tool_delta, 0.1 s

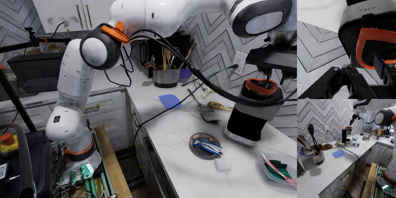R 445 243 462, 40 89 23, -62 8 78, 36. Camera 572, -1 57 82, 100 2 0

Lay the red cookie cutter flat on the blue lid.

R501500502500500500501
